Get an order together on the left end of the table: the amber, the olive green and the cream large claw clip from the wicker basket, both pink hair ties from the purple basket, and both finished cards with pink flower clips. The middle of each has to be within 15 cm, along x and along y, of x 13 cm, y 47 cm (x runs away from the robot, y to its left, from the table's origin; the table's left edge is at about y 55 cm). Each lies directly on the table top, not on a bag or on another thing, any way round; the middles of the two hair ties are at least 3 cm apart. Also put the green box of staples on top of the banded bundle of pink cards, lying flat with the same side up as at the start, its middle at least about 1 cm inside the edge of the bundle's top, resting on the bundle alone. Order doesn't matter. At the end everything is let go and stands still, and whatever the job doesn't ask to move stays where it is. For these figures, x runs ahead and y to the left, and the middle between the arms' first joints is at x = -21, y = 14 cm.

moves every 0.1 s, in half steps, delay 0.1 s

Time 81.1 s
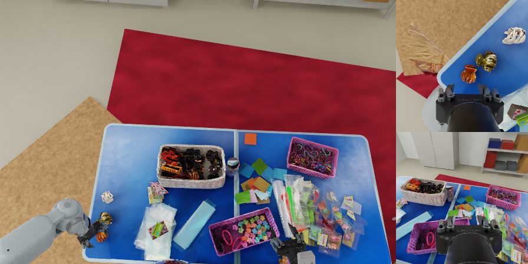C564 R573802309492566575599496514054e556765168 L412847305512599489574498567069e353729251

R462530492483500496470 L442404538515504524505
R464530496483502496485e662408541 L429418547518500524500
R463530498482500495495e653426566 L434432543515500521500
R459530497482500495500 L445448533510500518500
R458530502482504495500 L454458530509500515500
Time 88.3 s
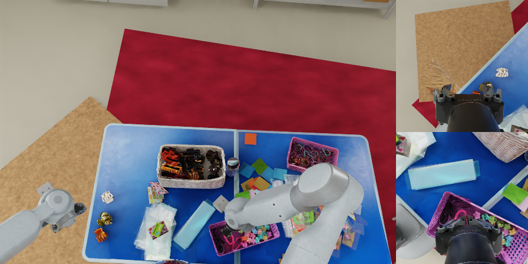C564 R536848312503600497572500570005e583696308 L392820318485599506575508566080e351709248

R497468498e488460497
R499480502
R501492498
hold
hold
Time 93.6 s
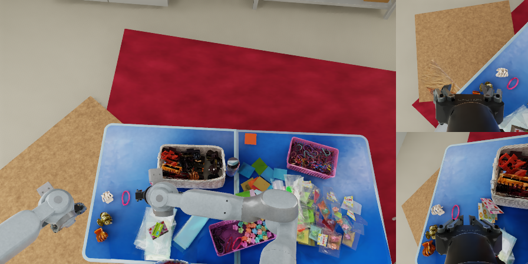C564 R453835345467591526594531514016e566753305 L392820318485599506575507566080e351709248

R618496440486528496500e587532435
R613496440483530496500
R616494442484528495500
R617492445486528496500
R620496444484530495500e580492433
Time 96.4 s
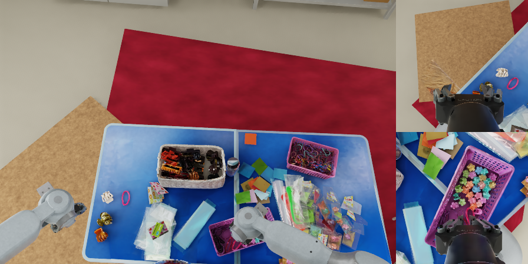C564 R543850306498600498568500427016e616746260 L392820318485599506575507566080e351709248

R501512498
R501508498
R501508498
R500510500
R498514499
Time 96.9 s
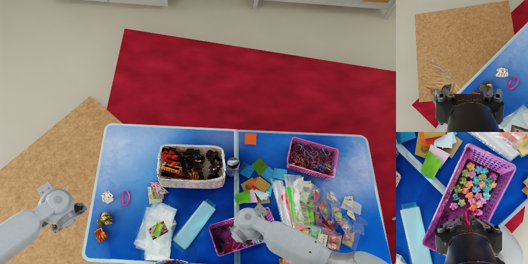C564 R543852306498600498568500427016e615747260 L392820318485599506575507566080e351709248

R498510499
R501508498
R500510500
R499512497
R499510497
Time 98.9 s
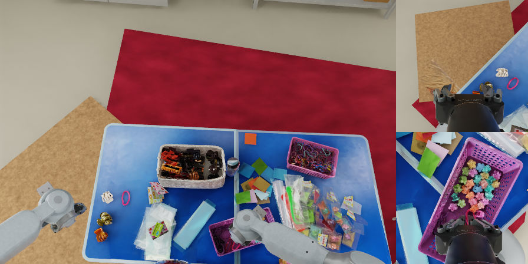C564 R543857306498600498568500427006e614749260 L392820318485599506575507566080e351709248

hold
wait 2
R500488500
R499478502
R494456506
R493440507
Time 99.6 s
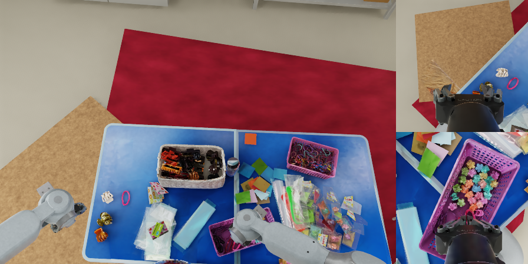C564 R543854305498600497568499427004e615748260 L392820318485599506575507566080e351709248

R491440511
R492448509
R494466506
R497478505
R498488503
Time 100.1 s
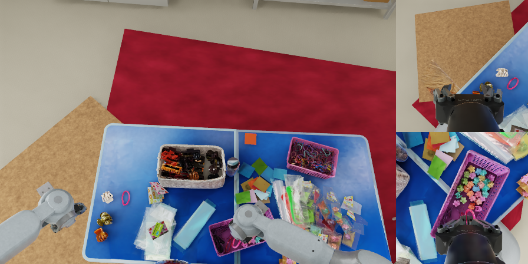C564 R541843306498600497568499427004e616744261 L392820318485599506575507566080e351709248

R499494504
R501496503
hold
R499498502
R498498503
hold
R499482502502498501497
R500466500
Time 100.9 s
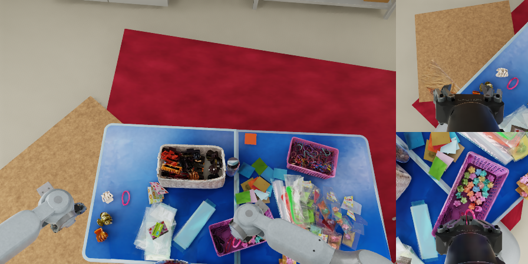C564 R541842307498600498568500427004e616744261 L392820318485599506575507566080e351709248

R460458517507492507497
R420458534511488512497
R388472547511488512497
R379488555509490508497
R373500556509490508497
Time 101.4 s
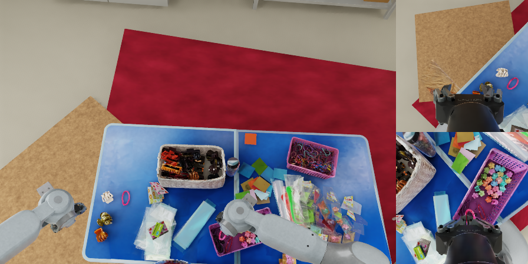C564 R524833314491599504573510433004e611747269 L392820318485599506575507566080e351709248

R376504555509490508497
R377506553509490508497
R376504555509492508497
R377506553509492508497
R377506556509490508497
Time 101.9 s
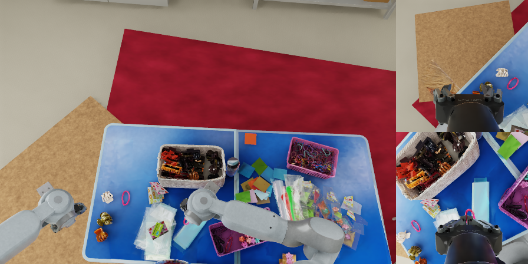C564 R491833328482598511578522441004e590758288 L392820318485599506575507566080e351709248

R379508555509490508497
R379508557509490508497
R380510556507490507497e403506542
R382512557507492507497
R391526553509492508497
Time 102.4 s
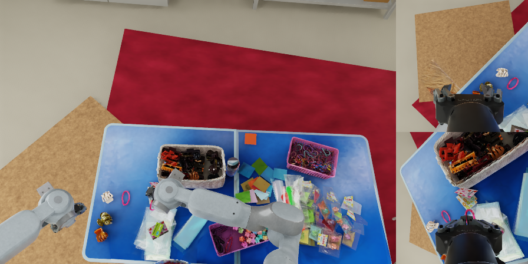C564 R458834342472594517580533451004e566763299 L392820318485599506575507566080e351709248

R402542548510492507497
R445570526507492504497
R480586509506492506497
R506582502e498536470
R508564495502498501497e496530476
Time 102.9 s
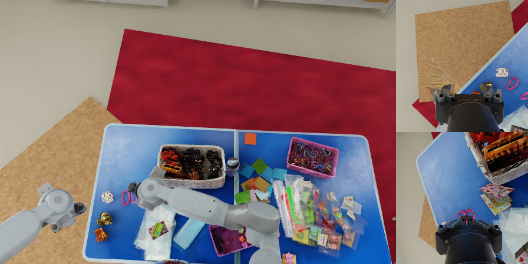C564 R441846350463590522581543460004e552767300 L392820318485599506575507566080e351709248

R499540497
R502530497
R501516498498498499514
R501508496498498499513
R501504498500500500510
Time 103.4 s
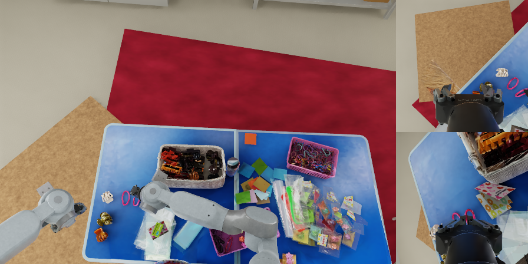C564 R441854350462590522581544461009e551770297 L392820318485599506575507566080e351709248

hold
hold
R501504498
R501502498
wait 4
R505486496
R510474492
R512432493501498496500
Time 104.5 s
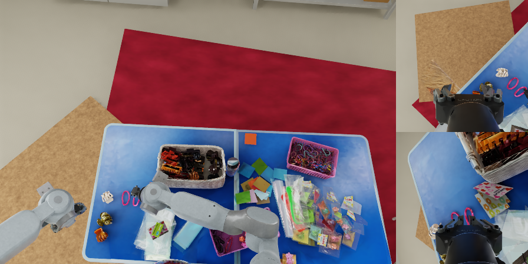C564 R442853349463590522581543461015e553770297 L392820318485599506575507566080e351709248

R509398497503496492500
R540402483505494492540
R583432461505494492540e580486487
R611468446504494491540e600496467
R609482439503494492521
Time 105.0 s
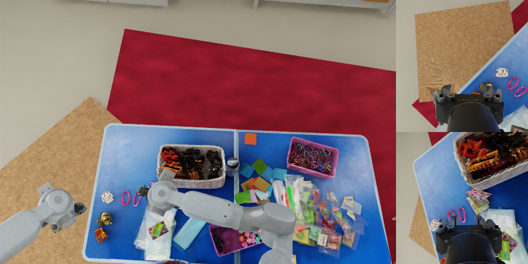C564 R456836343470593523586536464051e565764298 L392820318485599506575507566080e351709248

R611490439501494491509
R614492438501494491500
R614492438504494491500
R614494438504494491500e594478432
R612496437501494491500e590474425
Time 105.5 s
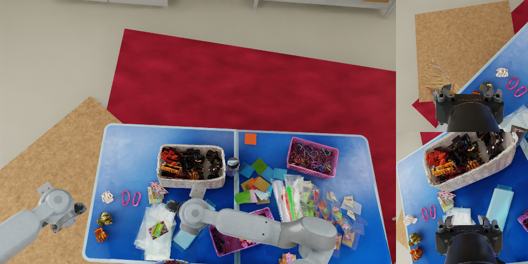C564 R487834329478594524590529469066e591758285 L392820318485599506575507566080e351709248

R614496438501496491500
R614494443504494491500
R614496438502494489500
R617498438501496491500
R616498439501496491500e565438392
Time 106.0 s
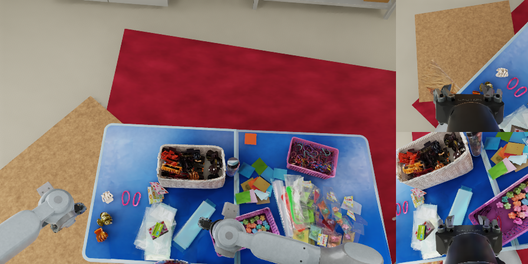C564 R518834315486595526594522473066e613747264 L392820318485599506575507566080e351709248

R617500438500494488500e556432388
R613498440502496489500
R616498442502496489500
R619500439499496490500
R621504438499496490500
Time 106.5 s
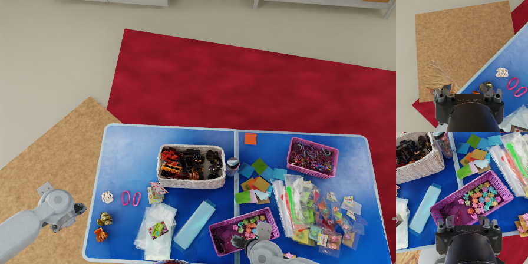C564 R549834300493596528597513478066e626725238 L392820318485599506575507566080e351709248

R621506438500496488500
R620512437500498488500
R621516438500498488500
R614522445500498488500
R605526452499498490500e489444491
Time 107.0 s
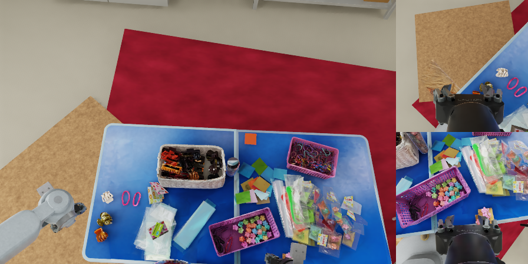C564 R578836286501595530598505482066e626702220 L392820318485599506575507566080e351709248

R572536473500498493500e500484512
R549546491499498490500
R517538506
R508528505
R504512505
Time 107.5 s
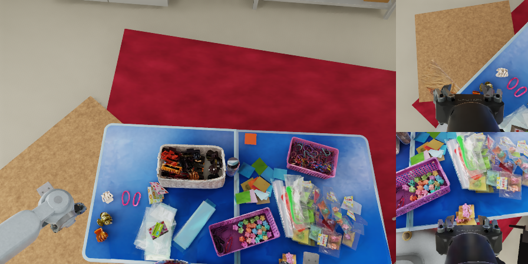C564 R591844282506595531599499484066e626700221 L392820318485599506575507566080e351709248

R503504502
hold
hold
R502512504
R505522508500496500500
R505530510
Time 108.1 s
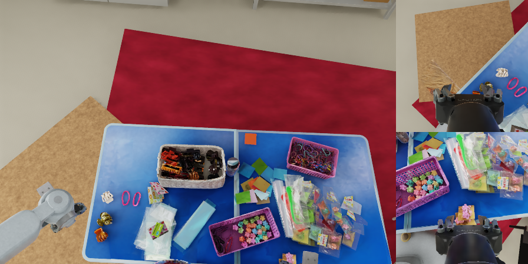C564 R591846283506595531599499484066e626702222 L392820318485599506575507566080e351709248

R508536510
R503532509
R505526508
R503520507
R504516505
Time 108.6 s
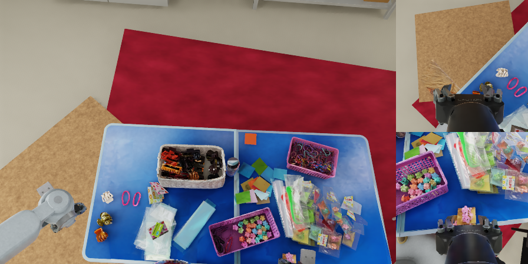C564 R592853285505595531599499485066e627709225 L392820318485599506575507566080e351709248

R503508502500500500478
R502504501500500500478
R500502500500500500484
R500502500500500500494
R500502500500500500494
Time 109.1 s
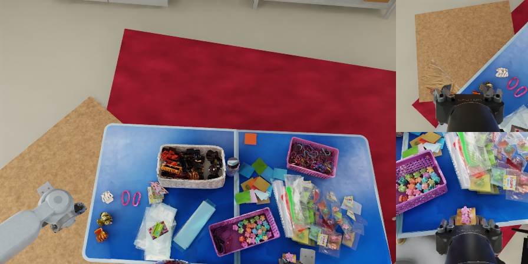C564 R592855286505595531599499485050e627709225 L392820318485599506575507566080e351709248

R501502498500500500494
R501484498500500500504
R501468498
R499444502
R494430506
R493446507
R493466507
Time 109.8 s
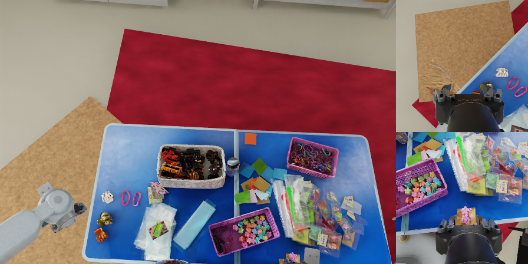C564 R593845285506595530599499485050e626702221 L392820318485599506575507566080e351709248

R497482505
R499492504
R498496503
R498496503
R498496503
R498498503
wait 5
R485494505500496500500
R471488508502494501500
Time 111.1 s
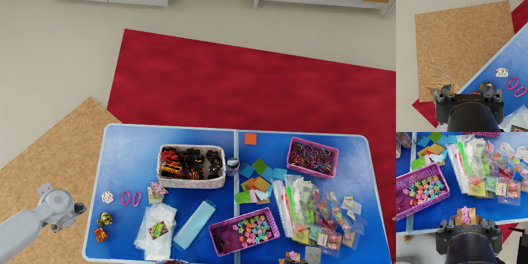C564 R592841286505595531599499486050e626699220 L392820318485599506575507566080e351709248

R434476517503484502500
R406468523503476502500
R379468531505470503500
R371474533505468503500
R364484533505472503500
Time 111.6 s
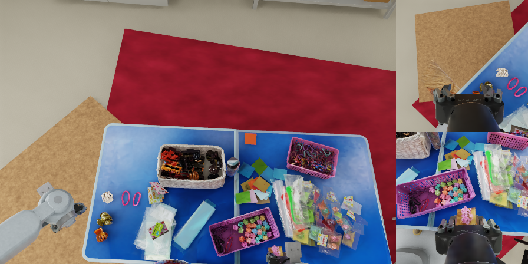C564 R572835291499594533600500505050e626705223 L392820318485599506575507566080e351709248

R366490534507474504500
R362496532506472506500
R367498533505470503500
R366498534505470503500e472626554
R367496535505470503500e460626555
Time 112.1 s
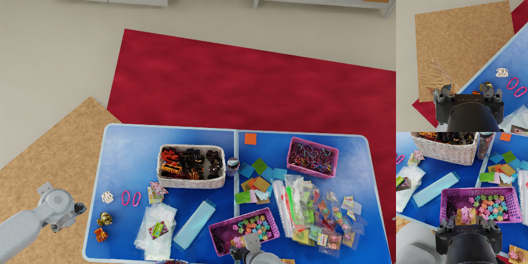C564 R538834299488593535595501531050e625731237 L392820318485599506575507566080e351709248

R369502532504472505500
R370502535505472503500
R373504534506472502500
R372506531503472502500
R376510534503472502500e426544614
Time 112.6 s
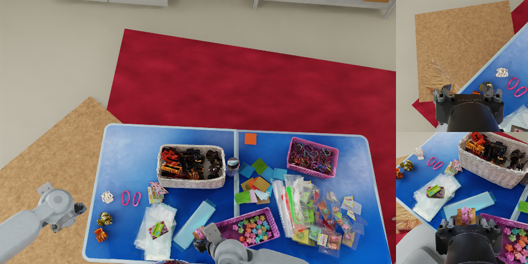C564 R504834307476591534584502555050e610757255 L392820318485599506575507566080e351709248

R373512537506472502500e423514633
R377514539506470499500
R376516536504470501500
R378516537504472501500
R381518537506474499500e397478603
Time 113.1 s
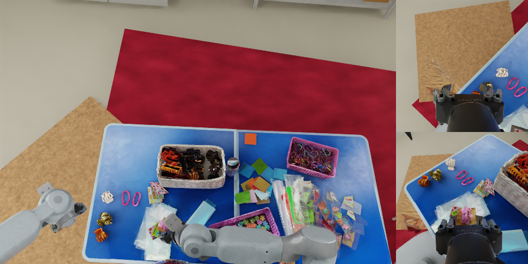C564 R470836315464589529566502575050e588763284 L392820318485599506575507566080e351709248

R379518538506474499500
R379520538506474499500
R389528538506472499500e396466568
R397536538507470500500e399458560
R440558533507476500500
